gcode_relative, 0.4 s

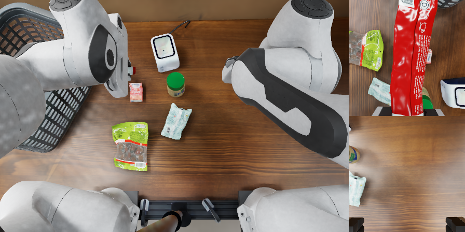R 320 -180 276, -6 6 -100, -8 -100 -5, 78. L 381 174 271, 3 -19 -98, 100 6 1, 27. Camera 26 26 902, 32 2 -95, 0 -100 -2

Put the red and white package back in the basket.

T1 G91 G1 X-5.2 Y35.5 Z-33.4 A1.2 B1.7 C-2.2 S78.0
T2 G91 G1 X3.7 Y28.1 Z39.0 A-0.6 B0.3 C-2.6 S23.6
